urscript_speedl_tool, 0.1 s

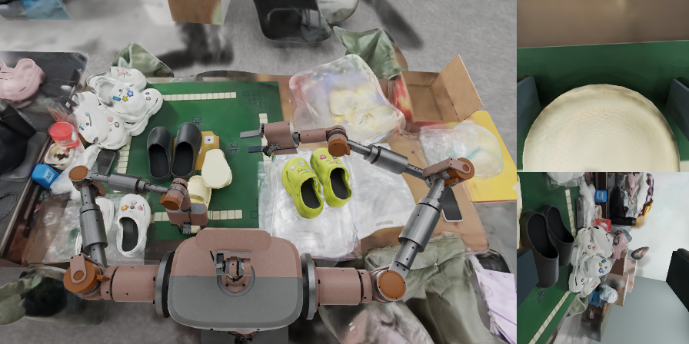R -18 838 590, -95 31 9, -31 -95 0, 78. L -244 1184 400, -1 98 -21, -100 0 5, 78. Camera 1900, 2 87 49, 100 -2 0

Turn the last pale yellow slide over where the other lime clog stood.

speedl(in_tool([0.000, 0.000, 0.000, 0.00, 0.00, 0.00]), a=5) # right
rq_move(0) # right
speedl(in_tool([-0.008, 0.017, -0.001, -0.09, 0.00, 0.46]), a=5) # left
rq_move(0) # left
